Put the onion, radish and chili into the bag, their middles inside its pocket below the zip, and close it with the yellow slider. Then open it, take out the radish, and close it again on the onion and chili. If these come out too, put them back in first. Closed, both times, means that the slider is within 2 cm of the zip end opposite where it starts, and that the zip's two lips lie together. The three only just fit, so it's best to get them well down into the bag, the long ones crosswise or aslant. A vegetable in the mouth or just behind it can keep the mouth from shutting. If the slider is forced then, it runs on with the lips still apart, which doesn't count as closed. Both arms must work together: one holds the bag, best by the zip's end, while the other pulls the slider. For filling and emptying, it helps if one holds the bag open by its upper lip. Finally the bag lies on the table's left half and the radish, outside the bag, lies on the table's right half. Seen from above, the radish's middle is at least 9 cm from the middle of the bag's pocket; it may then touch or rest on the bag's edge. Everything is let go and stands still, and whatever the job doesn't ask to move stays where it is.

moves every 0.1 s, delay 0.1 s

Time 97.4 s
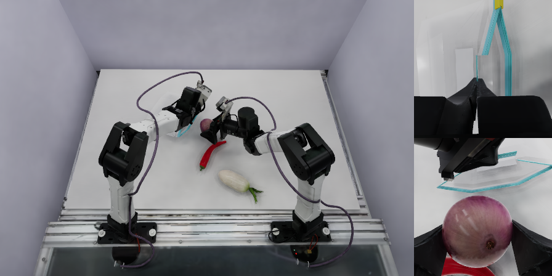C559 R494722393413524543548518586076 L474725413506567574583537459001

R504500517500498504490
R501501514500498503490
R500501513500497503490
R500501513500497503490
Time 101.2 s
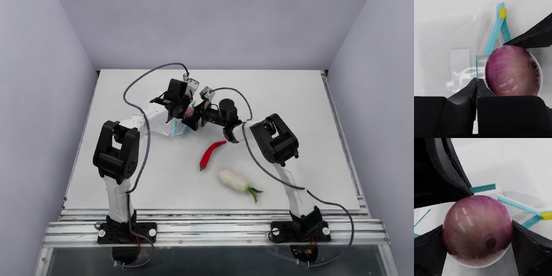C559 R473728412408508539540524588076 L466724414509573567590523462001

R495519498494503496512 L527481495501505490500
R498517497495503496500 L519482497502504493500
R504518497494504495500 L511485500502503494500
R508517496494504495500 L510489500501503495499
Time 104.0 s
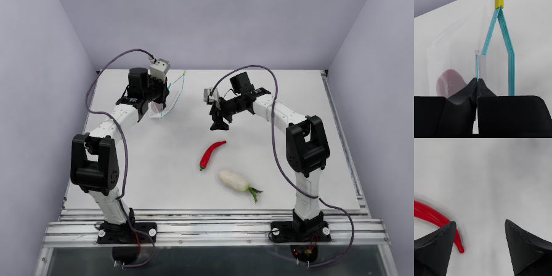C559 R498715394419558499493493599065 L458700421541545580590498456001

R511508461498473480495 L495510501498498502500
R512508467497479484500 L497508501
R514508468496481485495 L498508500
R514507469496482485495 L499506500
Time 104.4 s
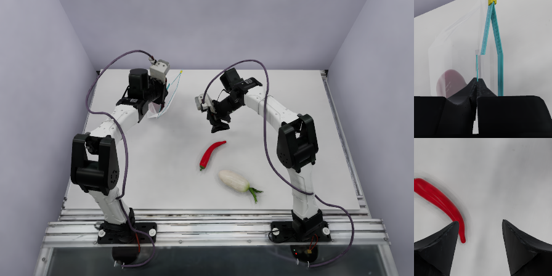C559 R498716388431571483469492595057 L456702421538546580590500457001

R512505473497483486500 L499504500
R510504472497482486500 L499502499
R511504470497481485500
R511503472497482486500
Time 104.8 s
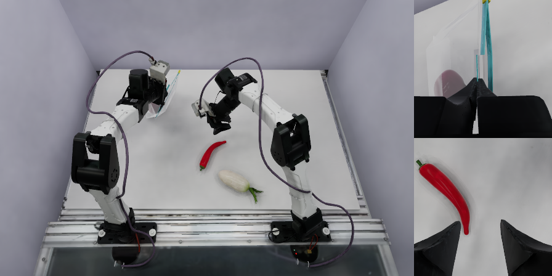C559 R499716386442578477455493589054 L456703421537547580591500458001

R512503474496486488500
R512503476494491491500 L502500499
R512503480494494494500
R509502483494496495500
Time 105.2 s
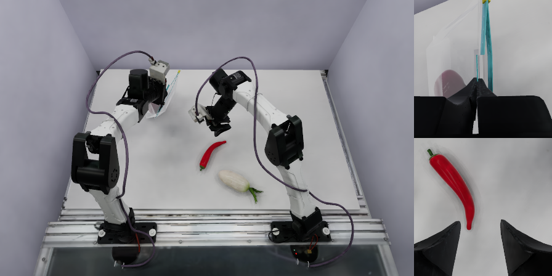C559 R500716383450582473447496585054 L456703421537547580591500458001

R507502485495497496500
R506502485495498497500
R505501487495498498500
R504501489496498498500
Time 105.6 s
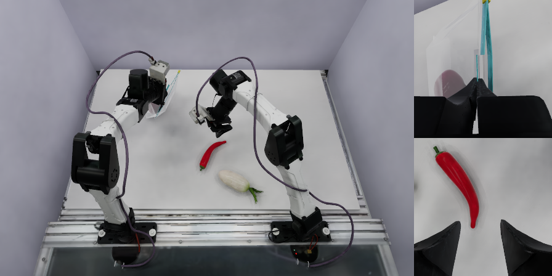C559 R501716382452583471446498584054 L456703421537547580591500458001

R503501490496499499500
R501501494
R500501497
hold
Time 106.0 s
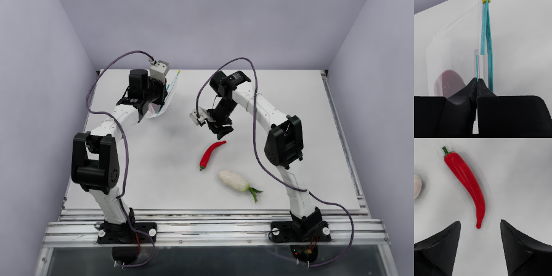C559 R502716380454583468444501583054 L456703421538547580591500458001

hold
hold
R498498500
R498498500
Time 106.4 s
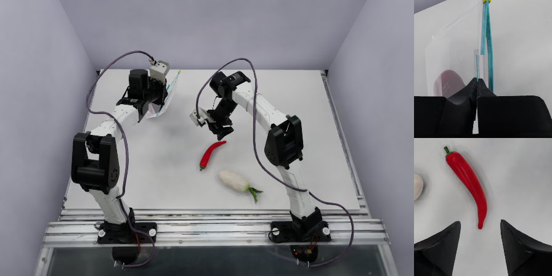C559 R502717379454583467444502583054 L456703421538547580590499457001

R498498500
R498498500
R499498501
R499499501
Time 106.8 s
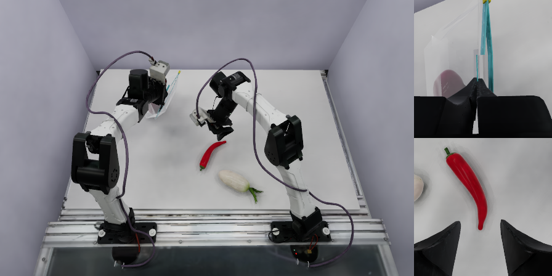C559 R502717379454582467444502583054 L456703421538547580590499457001

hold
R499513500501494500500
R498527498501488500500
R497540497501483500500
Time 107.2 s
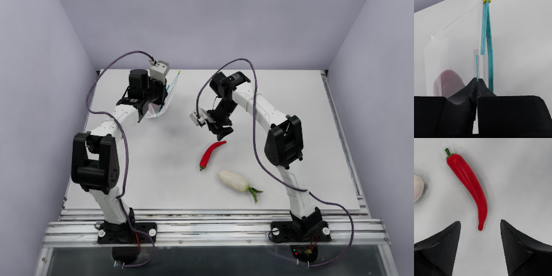C559 R502718379454582466442502582054 L456703421538547580590499457001

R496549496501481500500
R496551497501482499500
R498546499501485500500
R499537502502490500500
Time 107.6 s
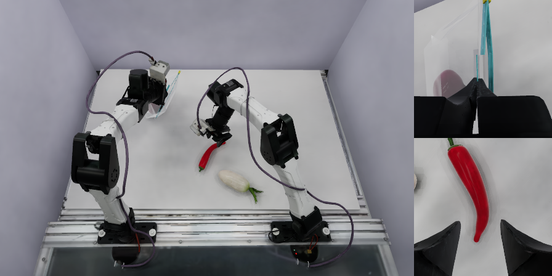C559 R501729377459581458431503573054 L456703421538547580590499457001

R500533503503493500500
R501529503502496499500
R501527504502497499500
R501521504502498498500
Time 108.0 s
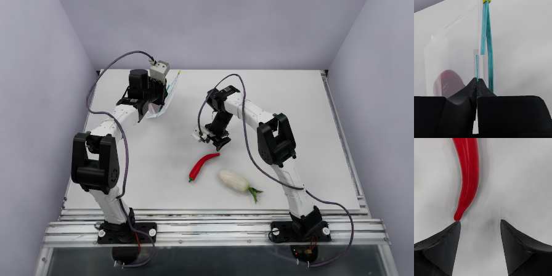C559 R501737377460581457427501569054 L456703421538547580590499457001

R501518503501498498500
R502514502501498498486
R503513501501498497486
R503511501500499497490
